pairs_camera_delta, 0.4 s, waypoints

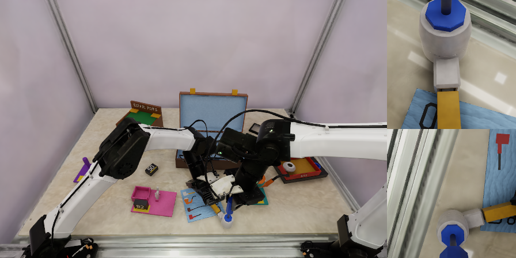R 109 209 535, -25 81 53, -36 -59 72, 21. L 59 248 659, 38 92 -9, -85 31 -43, 13. Camera 638, 1 -76 -65

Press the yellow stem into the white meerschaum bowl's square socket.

R: position x=+5 y=+8 z=+12 rotation rx=+0.3 ry=+2.1 rz=-1.7 grip=-21 | L: position x=-4 y=+0 z=+2 rotation rx=-0.1 ry=-1.2 rz=+0.5 grip=-13
